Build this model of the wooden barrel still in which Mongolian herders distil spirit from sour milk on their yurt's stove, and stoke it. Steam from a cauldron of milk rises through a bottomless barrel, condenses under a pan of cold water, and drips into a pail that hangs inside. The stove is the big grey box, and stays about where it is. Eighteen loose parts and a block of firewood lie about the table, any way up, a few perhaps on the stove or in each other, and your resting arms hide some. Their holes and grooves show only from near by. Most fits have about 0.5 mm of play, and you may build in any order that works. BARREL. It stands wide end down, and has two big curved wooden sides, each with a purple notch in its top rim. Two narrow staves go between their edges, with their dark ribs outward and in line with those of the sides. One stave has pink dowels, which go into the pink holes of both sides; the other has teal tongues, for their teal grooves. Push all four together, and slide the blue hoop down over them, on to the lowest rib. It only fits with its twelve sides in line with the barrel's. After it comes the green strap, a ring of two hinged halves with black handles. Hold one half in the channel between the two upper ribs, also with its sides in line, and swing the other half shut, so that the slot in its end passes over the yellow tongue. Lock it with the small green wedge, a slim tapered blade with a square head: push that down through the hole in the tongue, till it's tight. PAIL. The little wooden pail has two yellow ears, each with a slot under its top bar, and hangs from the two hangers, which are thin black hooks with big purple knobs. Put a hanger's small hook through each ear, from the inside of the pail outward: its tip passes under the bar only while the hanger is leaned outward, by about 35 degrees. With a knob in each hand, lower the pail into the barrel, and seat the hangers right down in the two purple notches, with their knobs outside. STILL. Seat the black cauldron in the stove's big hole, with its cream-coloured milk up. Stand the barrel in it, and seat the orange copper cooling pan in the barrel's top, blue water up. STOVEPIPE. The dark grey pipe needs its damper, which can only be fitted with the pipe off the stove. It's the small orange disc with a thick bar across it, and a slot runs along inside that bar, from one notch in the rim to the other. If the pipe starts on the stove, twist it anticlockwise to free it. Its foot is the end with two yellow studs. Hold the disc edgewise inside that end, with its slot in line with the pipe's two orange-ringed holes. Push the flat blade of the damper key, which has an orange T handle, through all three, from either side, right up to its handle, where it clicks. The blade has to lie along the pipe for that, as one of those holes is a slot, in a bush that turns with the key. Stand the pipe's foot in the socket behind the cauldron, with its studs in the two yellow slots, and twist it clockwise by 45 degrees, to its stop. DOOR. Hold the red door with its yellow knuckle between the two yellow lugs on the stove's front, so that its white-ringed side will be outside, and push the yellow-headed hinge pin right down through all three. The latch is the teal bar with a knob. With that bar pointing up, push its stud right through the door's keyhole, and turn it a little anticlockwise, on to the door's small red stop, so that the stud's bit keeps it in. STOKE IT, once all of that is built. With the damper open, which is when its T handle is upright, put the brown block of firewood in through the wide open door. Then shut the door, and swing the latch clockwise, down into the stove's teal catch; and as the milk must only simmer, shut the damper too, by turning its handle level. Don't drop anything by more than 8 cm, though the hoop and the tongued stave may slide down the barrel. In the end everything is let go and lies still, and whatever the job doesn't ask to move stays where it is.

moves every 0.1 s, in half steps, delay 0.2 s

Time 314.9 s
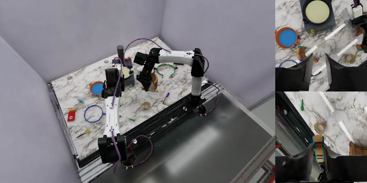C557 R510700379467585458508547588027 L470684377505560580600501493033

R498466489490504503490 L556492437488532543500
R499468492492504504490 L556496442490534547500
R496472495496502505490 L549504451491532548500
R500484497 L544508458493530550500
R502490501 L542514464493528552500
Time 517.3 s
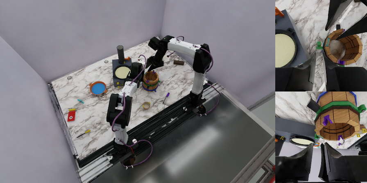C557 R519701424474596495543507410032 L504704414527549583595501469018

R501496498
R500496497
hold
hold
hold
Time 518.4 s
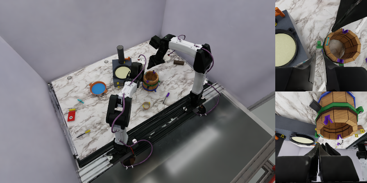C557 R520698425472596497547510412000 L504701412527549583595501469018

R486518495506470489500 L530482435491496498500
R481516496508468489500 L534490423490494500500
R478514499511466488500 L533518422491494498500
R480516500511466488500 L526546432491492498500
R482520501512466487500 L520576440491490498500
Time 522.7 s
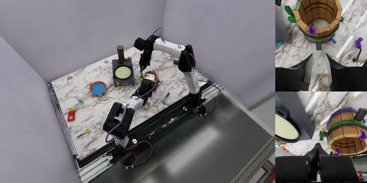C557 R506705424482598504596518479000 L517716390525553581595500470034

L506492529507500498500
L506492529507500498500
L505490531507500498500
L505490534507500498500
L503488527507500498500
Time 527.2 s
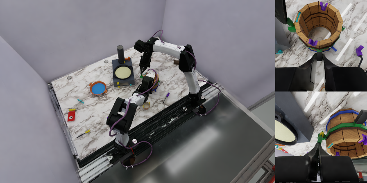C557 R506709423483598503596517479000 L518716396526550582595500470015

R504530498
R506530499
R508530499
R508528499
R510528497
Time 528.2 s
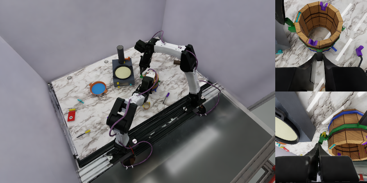C557 R505709423478598504595522480000 L518716396526550582595500470015

R510528500497500490500
R510528500497500490500
R510528500497500490500
R512528497497500490500
R517528498497500490500
R521528495497500490500
R524526495497500490500
R524528495497500490500
R522528494497498488500
R521528495497498488500
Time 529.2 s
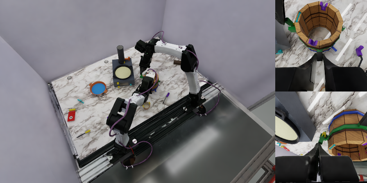C557 R505709423477597505595524480000 L518716396526550583595500470015

R521528495497498488500
R521528495497498488500
R524528495495500486500
R524528495496500485500
R524528495496500485500
R524528495496500485500
R524528495496500485500
R522528497497500488500
R521528495497500488500
R521528495495500486500
R524528495496500485500
R524528495496500485500
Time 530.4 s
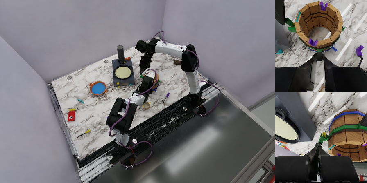C557 R505709423476597505595525480000 L518716396526550583595499470015

R517518498497500490500
R511508498498500493500
R506500499500500497500
R500492500500500500500
R502492501501504488522
R504490501503508480522
R506490502505512469520
R516494499504514461500
R519492494505516456500
R519490494507518458500
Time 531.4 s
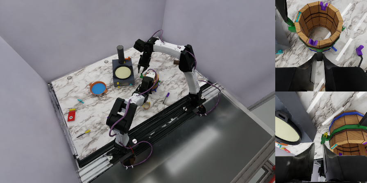C557 R504708425482598506596519478022 L518716396526550582595500470015

R520490493507514468500
R523488492504512478500
R524488491502508484500
R519488494503506490500
R511488498503506492500
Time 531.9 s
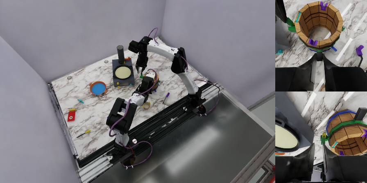C557 R504709425499600508596504474022 L518716396526550582595500470015

R506486499505506496500
R501486498
R498492499
R498494499
R497496500
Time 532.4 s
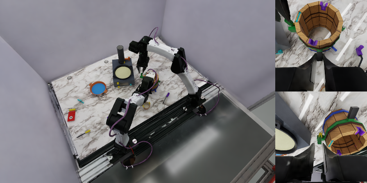C557 R506708424503600509596500471022 L518716396526550582595500470015

hold
hold
hold
hold
hold
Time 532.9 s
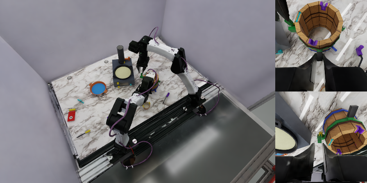C557 R506707424503599510596500470022 L518716396526550582595500470015

R500506500
R500510500
R500516500
R503520500
R500520500
R499516502
R500508503501500506478
R502502501501500506478
R503492502502500507487
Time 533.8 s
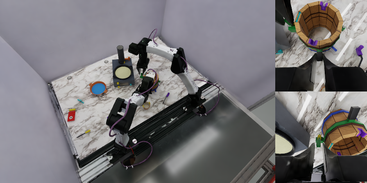C557 R507711424506599509596497471018 L518716396526550582595500470015

R506492502501500506491
R506492502501500506491
R506492502502500504491
R506492502
R506492502
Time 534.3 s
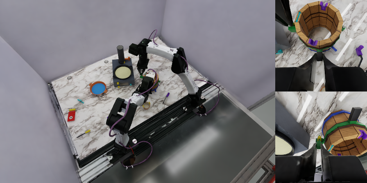C557 R507712424505599509596498470010 L518716396526550582595500470015

R506490502
R505492504
R502492504
R502492501
R500492500
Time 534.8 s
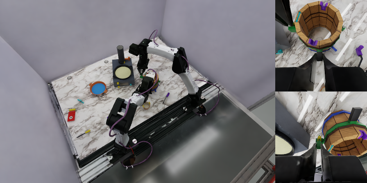C557 R507712424504599510596499470010 L518716396526550582595500470015

R500492500
R500492500
R500492500
R500492500
R500492500
R500492500
R500492500
R500494500
R503498500
R506504499
R507510498
R508514499
R511520498
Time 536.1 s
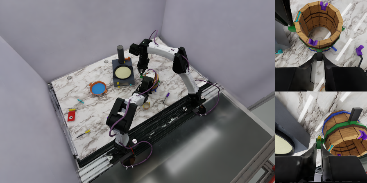C557 R507712424503599510596501471010 L518716396526550582595500470015

R514526498
R513526500496500495491
R513526500495500494491
R513526500494500491491
R513526500494500491491
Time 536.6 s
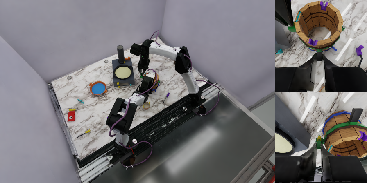C557 R507712423499599512596504471010 L518716396526550582595500470015

R513524500494500491491
R513526500494500491491
R511524498494500491491
R511524498496500492491
R511524498496500492491
R511524498496500492491
R511522498496500492491
R511522498497500490491
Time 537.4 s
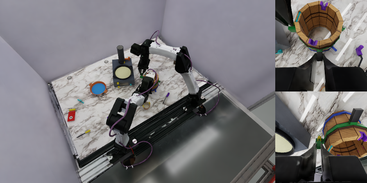C557 R507712423499599511596504471010 L518716396526550582595499470015

R510522497497500490491
R510522497497500490491
R510520497499500492491
R510520497499500492491
R510520497499500492491
R510520497499500492491
R510520497499500492491
R510520497499500492491
R510520497499500492491
R508516499498500493491
R506510499498500496491
R503506500500500497491
R500500500500500500491
R500500500500500500514
R500502500500500500510
R500502500500500500509
R497496500
R497494498
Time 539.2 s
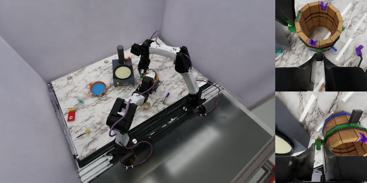C557 R508713424500599511596503471020 L518716396527550582595499470015

R495492496
R495482496504500505500
R495470496506500509500
R495452496508500516500
R495432496511500523500
R495430496512500521500
R495432496508500519500
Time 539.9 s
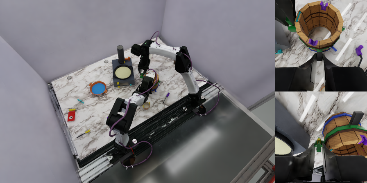C557 R508714424499599511596504471020 L518716396527550582595499470015

R494442498508500516500
R490454500506500515500
R490458500506500515500
R490458500506500515500
R489460502505500514500
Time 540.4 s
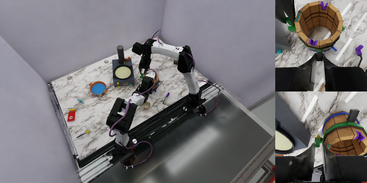C557 R509710424496599513595507471019 L518716396527550582595499469015

R487468500504500511500
R486484502502500507500
R486494502
R486496502
R486496502
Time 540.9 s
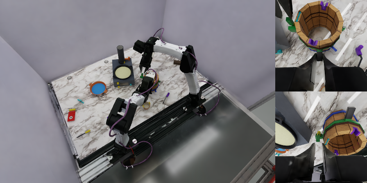C557 R509705423493599515595512471019 L518716396527550582595499469015

R489500502
R494504501
R497510500
R500512500
R498510499
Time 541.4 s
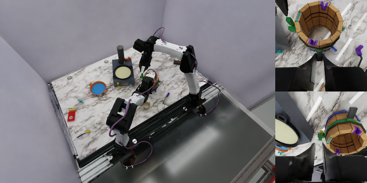C557 R508704424490598516595514472019 L518716396527550582595499469015

R498510499
R500510500
R500506500
R500502500
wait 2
R510470500505488506500
R520442497512474511500
R528412496518462516500
R533386492523456522500
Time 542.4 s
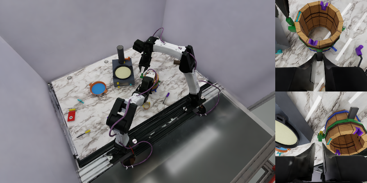C557 R508705424491598515595513473019 L518716396527550582595499469015

R538376496528452523500
R540384497529452521500
R538404499531452515515
R536416499530452513515
R533428499533452512511
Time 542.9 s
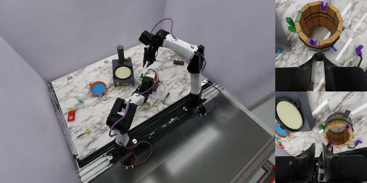C557 R513686423475594523597526498021 L518716396527550582595499469015

R533436499536452512500
R532450501539454514500
R528458503541454515500
R522474507542456517500
R519484512546456519500
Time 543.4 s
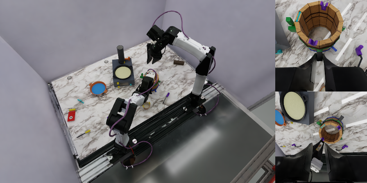C557 R520676420464589530592528527034 L518716396527550582595499470015

R515502514548458519500
R511510516550458520500
R506520519552458521500
R503528520553458522500
R502538521556460522500
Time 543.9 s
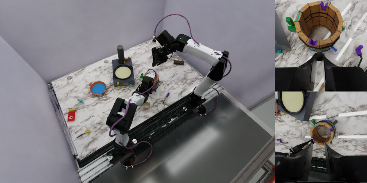C557 R528680419453581536581523553034 L518716396527550582595499470015

R500542520559462521500
R488514523549472521500
R485506526546474522500
R483500527546478522500
R493516520543478519500
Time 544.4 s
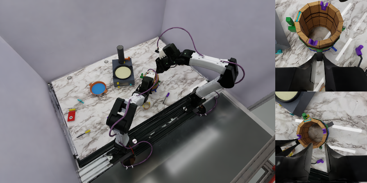C557 R533694418443571541568512573034 L518716396527550582595499470015

R494504515535484516500
R487492518534486518500
R486488519531488518500
R491496516528488516500
R493496512525490513500
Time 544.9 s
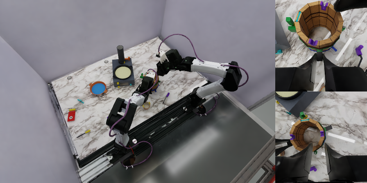C557 R534700419437563545560503580034 L518716396527550582595499470015

R492492514525490513500
R493492512525490513500
R494492511523490512500
R494492511523492512500
R492486511520494513500
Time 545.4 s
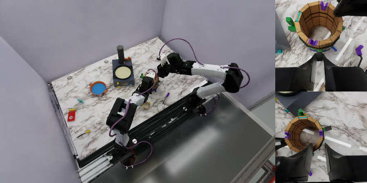C557 R535704419434558547556497583034 L518716396527550582595499470015

R492484511516496512500
R493484510513496510500
R494484508512498511500
R494484508512498511500
R494484508510498510500
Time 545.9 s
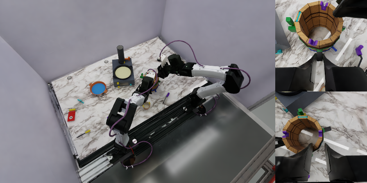C557 R535705419432556548554494584034 L518716396527550582595499470015

R494482508510498510500
R492484507507498508500
R493490502505498506500
R496496502
hold
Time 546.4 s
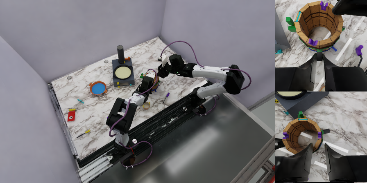C557 R535703420429551549554493584034 L518716396527550582595499470015

hold
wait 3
R492508504
R486512509
R476518515
R471522519
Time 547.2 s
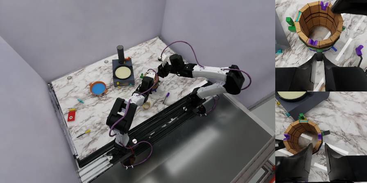C557 R534703421428549550553492584034 L518716396527550582595499470015

R476512515
R479502512
R480496513
R479498512
R478502513
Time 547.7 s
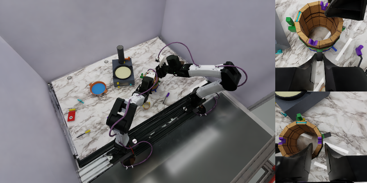C557 R531707423429551549553493584034 L518716396527550582595499470015

R478500513
R478498513
R476496515
R475494514
R479492512
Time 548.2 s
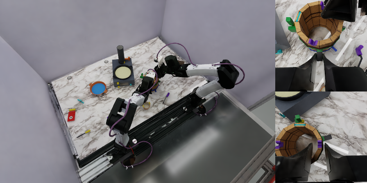C557 R529709424429551549553493584034 L518716396527550582595499470015

R483488510
R487486508
R487486508
R487486508
R487486508
R488488506
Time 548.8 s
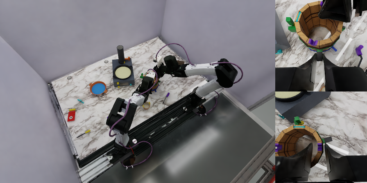C557 R528710425429551549553493584034 L518716396527550582595499470015

R492490504
R497496500
hold
hold
R501502498498500499472
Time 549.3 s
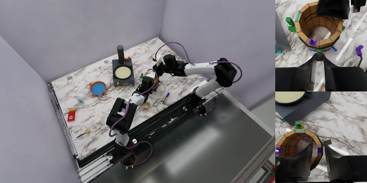C557 R526708426428549549553493584034 L518716396527550582595499470015

R501502498498500499472
R501502498498500499480
R502502501498502499494
R502502501498502499494
R502502501498502499494
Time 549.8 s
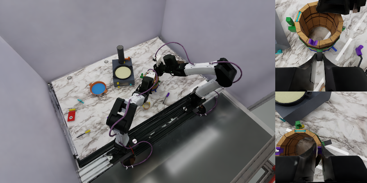C557 R526708426428549549553493584013 L518716396527550582595499470015

hold
hold
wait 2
R497468500 L496466502
R493434502 L492432504500502500490
R484404505 L480402507500504500490
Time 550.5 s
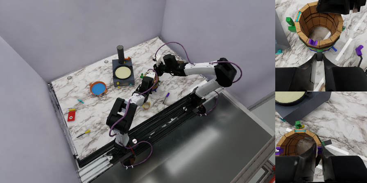C557 R526708426429550549553493584013 L518716396527550582595499469015

R468378509505504506490 L464376511503506500490
R452366514509508512490 L444368515506508499490
R443374513507510510490 L434374516504512501490
R434394516504514511490 L421392519503514502490
R428404516503516510490 L415402521503518502490
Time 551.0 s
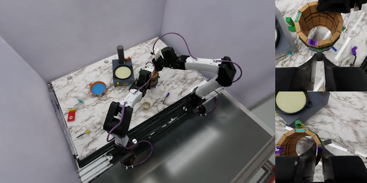C557 R523694428433554550555491583013 L514702398530551581594498466015

R425424517502518511490 L410422520505520504490
R425438517503520512490 L409434522506520502490
R439450515503518512490 L426448520508520503490
R442462517504520511490 L427460525508520503490
R442466524506522509490 L425466531510522503490
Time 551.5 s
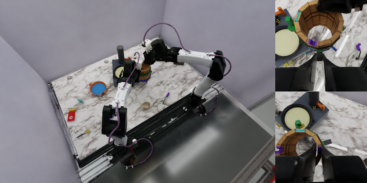C557 R509683431437554555561492579013 L498691402537553577591496459015

R445466524507520510490 L429466532512520504490
R438468524507520510490 L423468533512520504490
R438468524507522510490 L423466533512522504490
R443466523507520510490 L426466532512520504490
R439468522507520510490 L422468532512520504490
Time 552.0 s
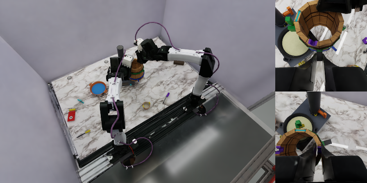C557 R497684434442555561568492572013 L483691407544553572587495450015

R444470518507520510490 L429468529512520504490
R445468517507520510490 L430468528512520504490
R463470510506516509490 L451468519512516504490
R472470507506514509490 L462468514510514503490
R478468506506512509490 L468466513510512503490
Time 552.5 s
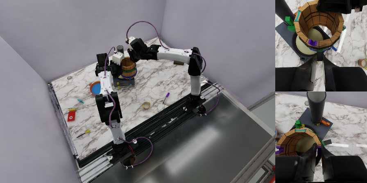C557 R485684439448554566575491566013 L469692412551553568582495443015

R474468508506512509490 L465466517512512504490
R474470508506512509490 L465468514512510501490
R478470503506510509490 L472468511512510501490
R482468504506510509490 L476466509512510501490
R485468504506510509490 L477466511513508502490
